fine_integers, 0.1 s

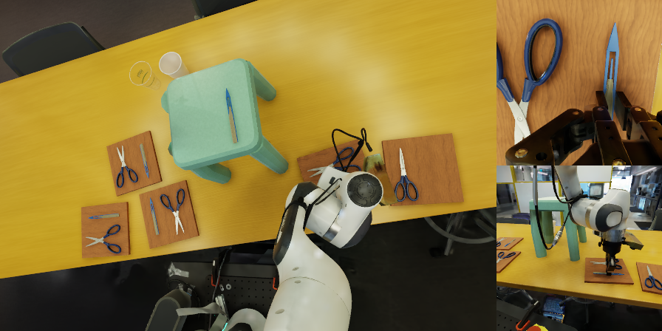R 472 -307 30, 1 -1 -100, -96 -30 -1, 11. Camera 452 -196 965, 11 22 -97, 3 -98 -22
47162,-30701,3010,25252,-18627,233,1115

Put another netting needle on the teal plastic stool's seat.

47101,-30093,10536,24833,-19267,127,6
